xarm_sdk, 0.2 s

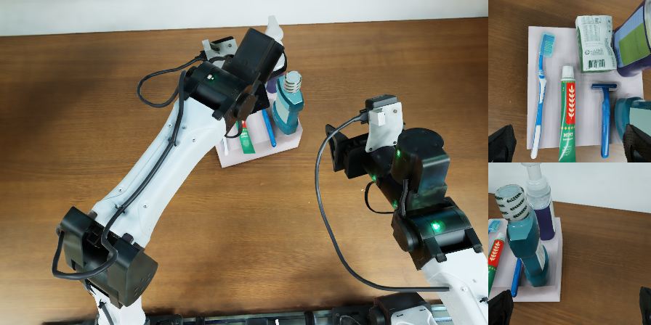R 329 -179 257, 87 22 -44, 24 -97 -1, 83. L 412 28 236, 54 2 -84, 23 -96 13, 69. Camera 22 29 899, 36 -2 -93, -5 -100 0
right.set_servo_cartesian([329.5, -179.0, 257.0, -178.9, -63.8, 13.2])
right.set_gripper_position(697)
left.set_servo_cartesian([412.1, 28.1, 236.5, 171.1, -31.5, 18.3])
left.set_gripper_position(577)

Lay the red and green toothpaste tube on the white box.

finish()
